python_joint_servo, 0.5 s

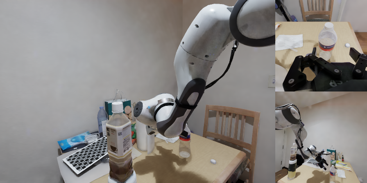R joints 27 37 -25 -108 -50 123 -47, 605 -134 169, -1 -82 -57, -100 0 1, 88. Camera 173 463 515, 80 -59 -14, -60 -80 -4
arm.servo_j([0.477, 0.643, -0.439, -1.892, -0.873, 2.146, -0.825])
arm.gripper.move(0.088)

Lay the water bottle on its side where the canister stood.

arm.servo_j([0.371, 0.753, -0.457, -1.850, -0.922, 2.280, -0.811])
